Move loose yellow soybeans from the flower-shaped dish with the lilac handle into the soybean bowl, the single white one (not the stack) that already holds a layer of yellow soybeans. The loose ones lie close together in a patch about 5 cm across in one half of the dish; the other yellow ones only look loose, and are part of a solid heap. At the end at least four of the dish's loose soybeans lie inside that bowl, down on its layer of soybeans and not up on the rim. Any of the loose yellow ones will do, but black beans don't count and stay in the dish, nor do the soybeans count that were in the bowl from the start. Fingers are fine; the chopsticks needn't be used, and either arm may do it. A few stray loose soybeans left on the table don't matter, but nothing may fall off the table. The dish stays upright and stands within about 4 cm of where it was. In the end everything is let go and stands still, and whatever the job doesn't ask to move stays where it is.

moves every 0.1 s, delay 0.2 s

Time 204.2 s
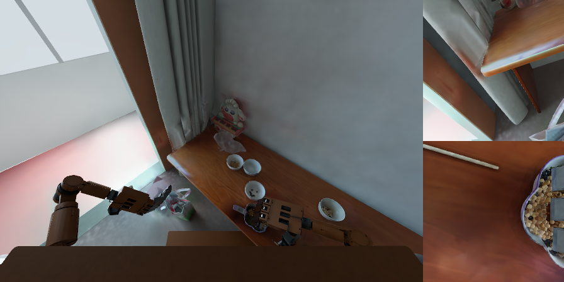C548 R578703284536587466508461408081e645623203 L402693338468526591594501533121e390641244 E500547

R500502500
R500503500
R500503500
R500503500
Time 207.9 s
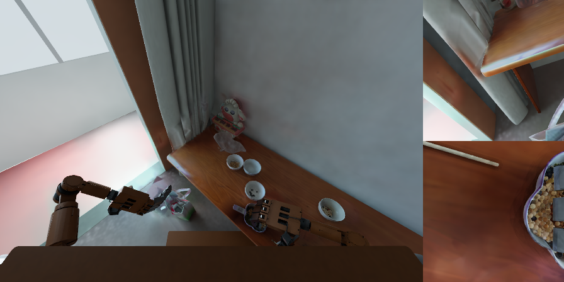C548 R578706284535587466508461408081e643625204 L402693338468526591594501533121e390641244 E500547

hold
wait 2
R498502501
R495503502
R494503503500499500495
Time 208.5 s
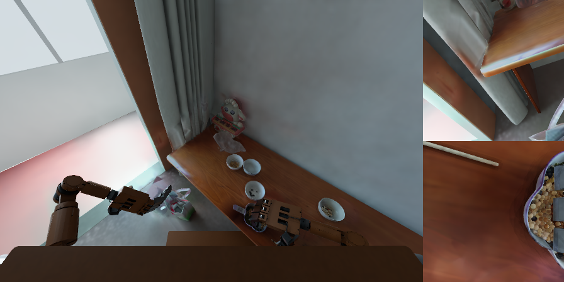C548 R577706285535587466508461408080e642625204 L402693338468526591594501533121e390641244 E500547

R494503504500500500495
R494504503500500500496
R495503503
R495504503
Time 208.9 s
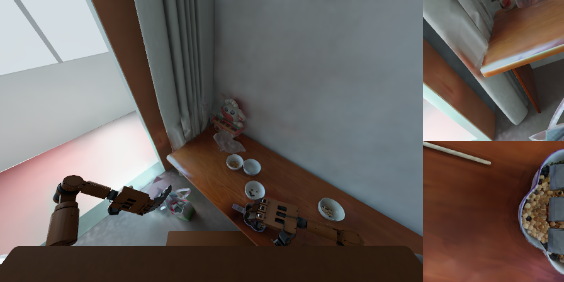C548 R575707286535587466509461408073e641626205 L402693338468526591594501533121e390641244 E500547

R495504503
R495504503500500500492
R495504503500500499491
R495505502
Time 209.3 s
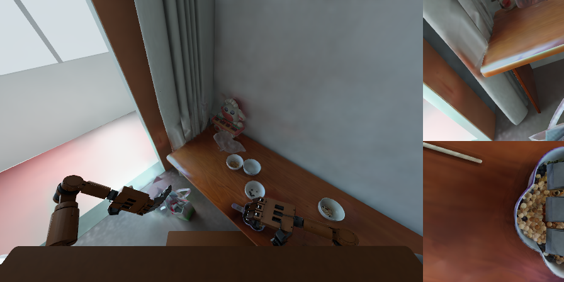C548 R572709287534588466509461408061e639628207 L402693337468526591594501533121e390641244 E500547

R496505503
R495505503500500500491
R495506503500500500491
R498504501500500500496
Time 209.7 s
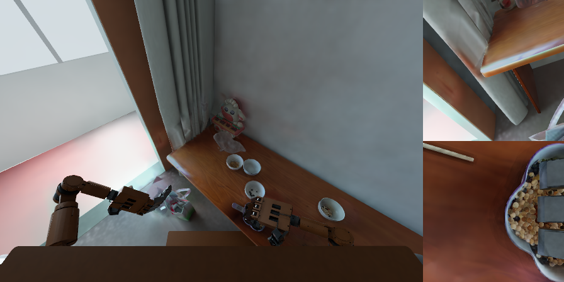C548 R570710289535587466509461408052e637629208 L402693337468526591594501533121e390641244 E500547

R500502500
hold
hold
hold
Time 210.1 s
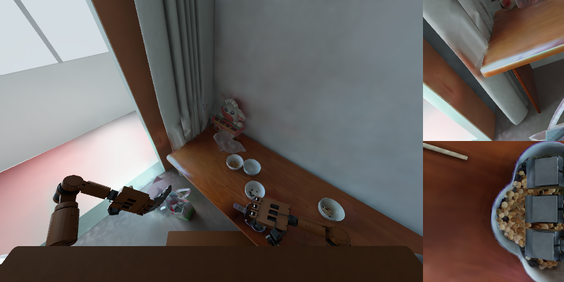C548 R569711289535588467509462408046e637630209 L402693338468526591594501533121e390641244 E500547

R500498500499500498500
R499495500498500496500
R500491500
R501489500
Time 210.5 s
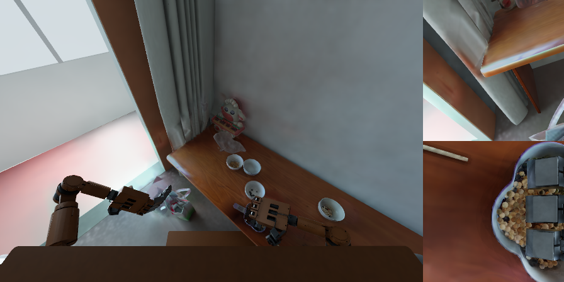C548 R569710289536587465508460409046e637630209 L402693338468526591594501533121e390641244 E500547

R501488500
R501488500
R500486501
R498483502
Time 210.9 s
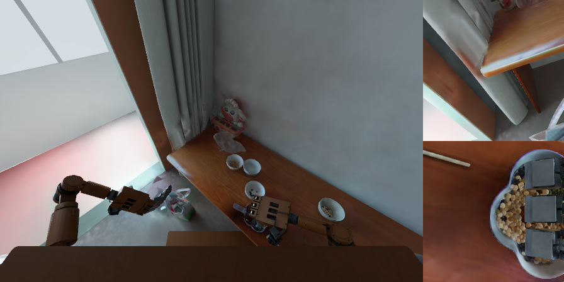C548 R569705288538586465508459409046e641628210 L402693338468526591594501533121e390641244 E500547

R493481505
R488480507
R488482508
R490485507
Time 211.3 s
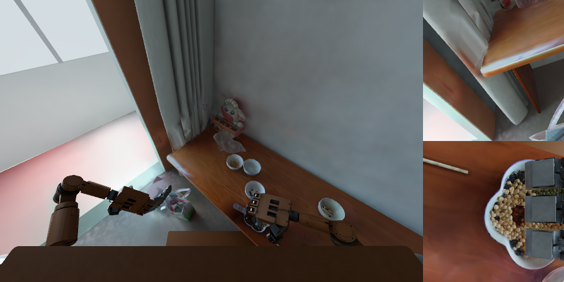C548 R566697290537586464507459409046e643628211 L402693338468526591594501533121e390641244 E500547

R495492504
R499498502
hold
hold
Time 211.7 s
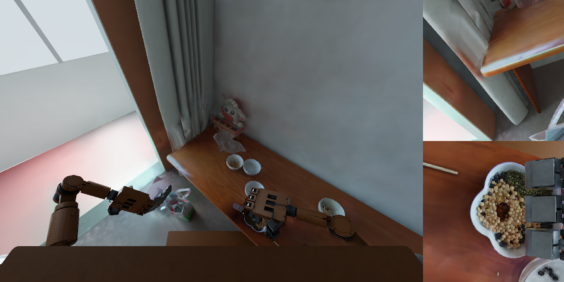C548 R563693292537586465507459409046e643629214 L402693337468526591594501533121e390641244 E500547

hold
R497498505500501501500
R495497510
R495497513500502501500
R494496514500503501500
R494496513
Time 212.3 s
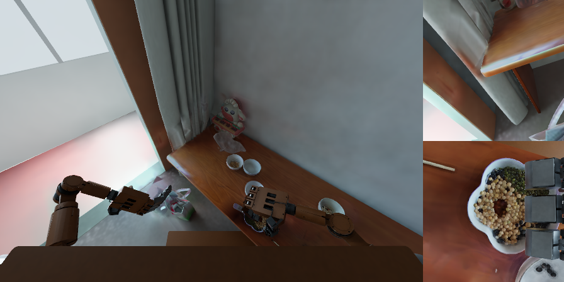C548 R562692295536586464506459409046e642630216 L402693338468526591594501533121e390641244 E500547

R494497513499502501500
R494497513
R494497513500502501500
R495497513500502501500
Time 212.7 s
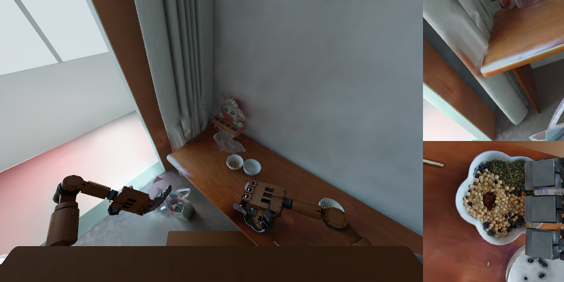C548 R560691300534586462504458409046e640631220 L402693338468526591594501533121e390641244 E500547

R495497513499502501500
R494496513499502501500
R494496513500502501500
R494497513500502501500
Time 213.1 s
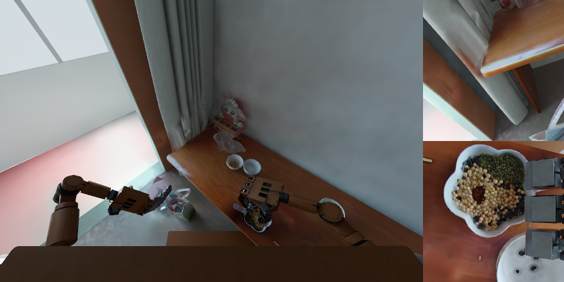C548 R557689306531586460501457410046e637634224 L402693338468526591594501533121e390641244 E500547

R495497513499502501500
R495497513499502501500
R495497513500502501500
R494497513500502501500
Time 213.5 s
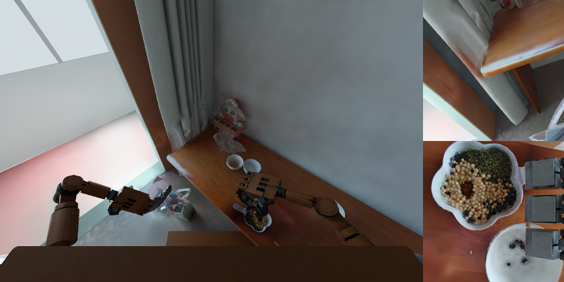C548 R555688311529586458499457410046e635635228 L402693338468526591594501533121e390641244 E500547

R494497514499502502500
R495497514499502501500
R494497513500503501500
R495498512
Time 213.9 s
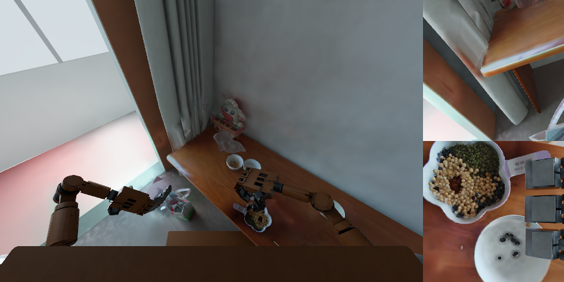C548 R552687317526586456497455411046e632636232 L402693338468526591594501533121e390641244 E500547

R496498512499502501500
R495498514
R495498514500502501500
R495498513500503502500
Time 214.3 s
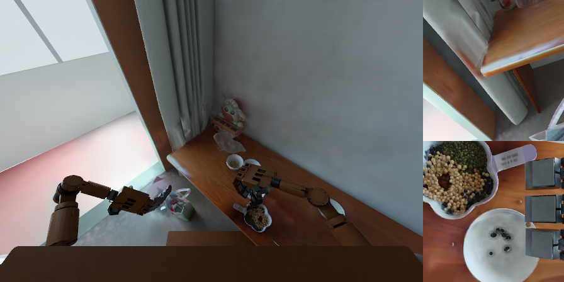C548 R550686322523586455495455411046e629637236 L402693338468526591594501533121e390641244 E500547

R495498513
R495498514499502501500
R495498513
R496498512500502501500
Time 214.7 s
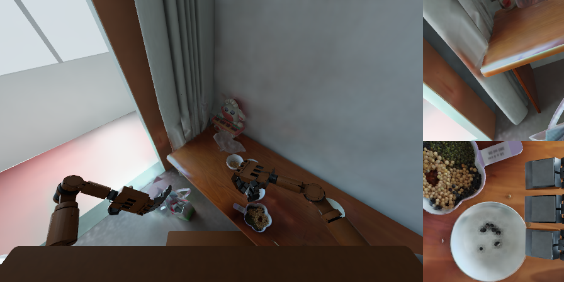C548 R548686327520586454493454411046e627638240 L402693338468526591594501533121e390641244 E500547

R496498514499503501500
R496499513499502501500
R495499514500502501500
R495499514500502502500
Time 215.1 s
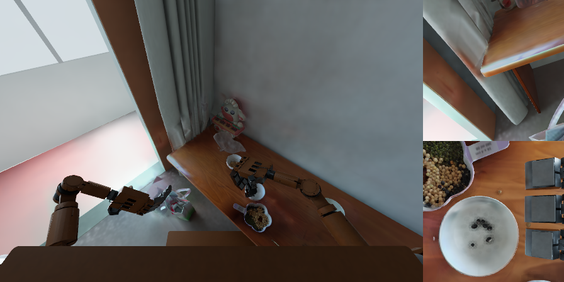C548 R546685333518586452491452412046e624638244 L402693338468526591594501533121e390641244 E500547

R496499514499502501500
R496498512499502501500
R496499513500502501500
R496499513500502501500
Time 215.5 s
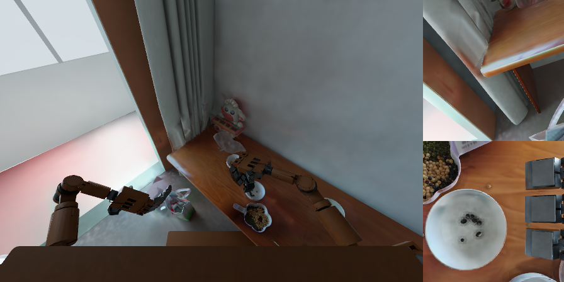C548 R545685338515586451489452413046e621638248 L402693337468526591594501533121e390641244 E500547

R496500514499502501500
R496500514499502501500
R496499514500502501500
R496499514500502502500
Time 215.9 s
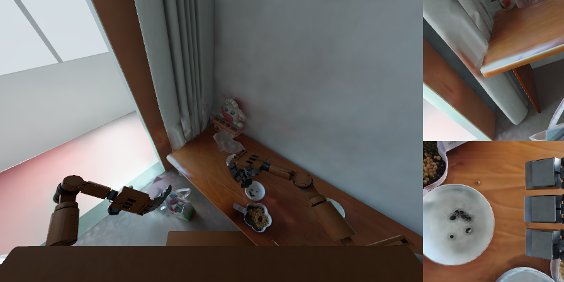C548 R543685343512585449487451414047e619638252 L402693338468526591594501533121e390641244 E500547

R497500513499502502500
R497500512499502501500
R496500513500502501500
R496500514499503501500
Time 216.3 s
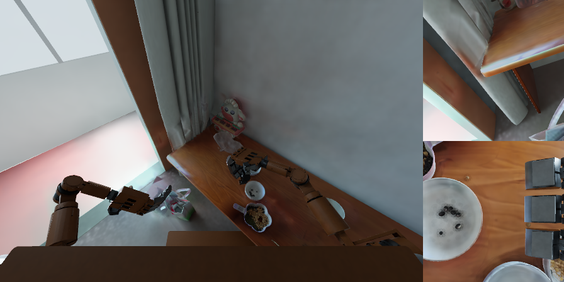C548 R542686349509585448486450415047e616638256 L402693338468526591594501533121e390641244 E500547

R497500514499503501500
R497501514
R496500514499502501500
R496499513499502502500
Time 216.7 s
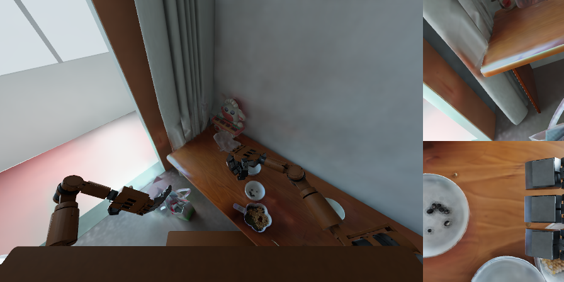C548 R540686355507585447483449416047e613637260 L402693338468526591594501533121e390641244 E500547

R497500513500502502500
R497501513500502501500
R497501514499502501500
R497501514499502501500
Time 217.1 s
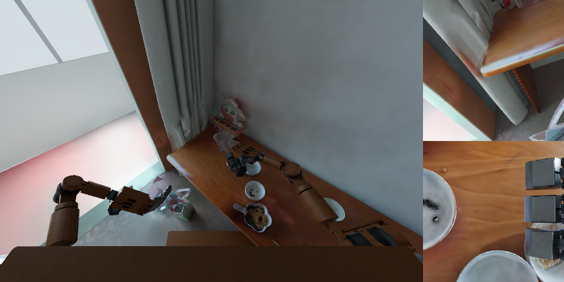C548 R539687360503584446482448417047e610636264 L402693338468526591594501533121e390641244 E500547

R497500515500503501500
R496500515500503502500
R497500513
R497501512499502501500
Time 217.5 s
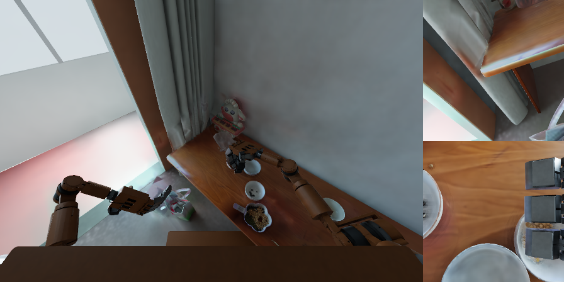C548 R538687366500584446480447418047e607634268 L402693338468526591594501533121e390641244 E500547

R497502513499502501500
R497502513499502501500
R497500513499502502500
R497501511500502502500
